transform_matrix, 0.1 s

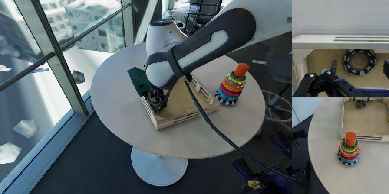R 644 262 40, -1 1 -100, 99 -14 -1, 77. Camera 271 523 549, 60 -34 -72, -48 -88 1
matrix: 0.141 0.990 -0.006 0.644 0.990 -0.141 0.005 0.262 0.004 -0.007 -1.000 0.040; gripper: 0.077

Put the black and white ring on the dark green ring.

matrix: 0.143 0.990 -0.003 0.644 0.990 -0.143 -0.005 0.259 -0.005 -0.002 -1.000 0.038; gripper: 0.078
